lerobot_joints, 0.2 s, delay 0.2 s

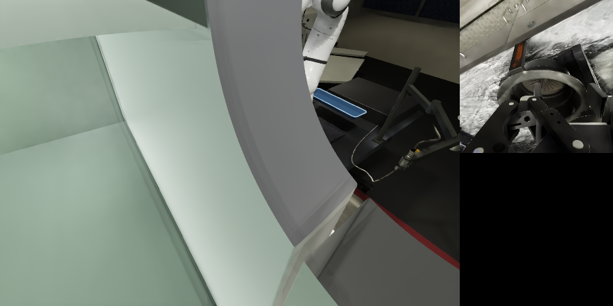R joints -51 -12 33 -153 -19 164 35, 472 -169 377, 29 -29 -91, 59 80 -6, 57. Camera 886 615 957, -45 -61 -66, -80 60 0
{"j1.pos": -50.6, "j2.pos": -12.4, "j3.pos": 33.1, "j4.pos": -153.1, "j5.pos": -18.6, "j6.pos": 164.5, "j7.pos": 34.9, "grip.pos": 65}

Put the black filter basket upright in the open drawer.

{"j1.pos": -59.3, "j2.pos": -3.6, "j3.pos": 33.2, "j4.pos": -147.3, "j5.pos": -28.7, "j6.pos": 166.3, "j7.pos": 42.1, "grip.pos": 65}
